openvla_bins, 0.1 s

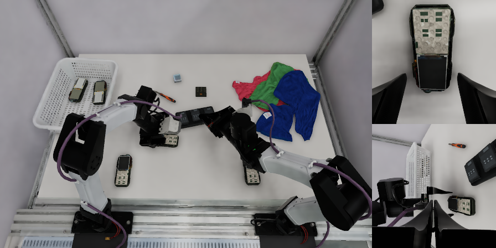R 62 -27 933, -46 -59 66, 43 50 75, 0. L -119 50 1055, 43 45 79, -10 89 -45, 72. Camera 964, -1 -50 -86

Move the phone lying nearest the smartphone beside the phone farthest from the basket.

126 128 128 128 132 122 0 128 126 125 129 128 128 223
